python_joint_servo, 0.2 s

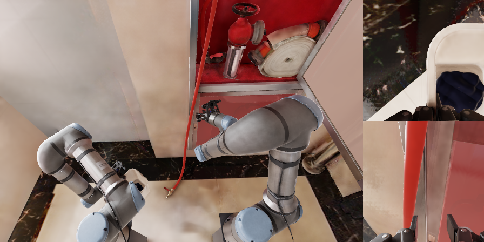R joints -67 -115 -131 30 92 -1, 617 -161 743, 74 35 -58, 43 -90 0, 40. L joints -44 -171 -116 15 72 85, 428 422 220, 20 -24 -95, -64 -77 6, 5. Camera -87 -44 1570, 62 0 -79, -3 -100 -2
right.servo_j([-1.165, -2.011, -2.282, 0.532, 1.603, -0.023])
right.gripper.move(0.040)
left.servo_j([-0.770, -2.987, -2.028, 0.266, 1.259, 1.485])
left.gripper.move(0.005)

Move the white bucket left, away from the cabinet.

right.servo_j([-1.169, -2.019, -2.263, 0.520, 1.605, -0.025])
left.servo_j([-0.770, -3.002, -2.014, 0.269, 1.259, 1.485])
left.gripper.move(0.000)
